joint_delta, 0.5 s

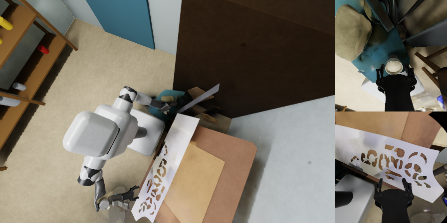R joints -30 8 51 -97 -6 7 71, 248 -434 351, 74 30 -60, 36 -93 -2, 72. L joints 17 12 -5 -71 -72 32 42, 188 339 74, 5 5 -100, 81 -58 1, 71. Camera 295 114 1492, -7 16 -99, 92 38 0

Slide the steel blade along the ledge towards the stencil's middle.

R500500500500500500500501 L575495469350469529575501
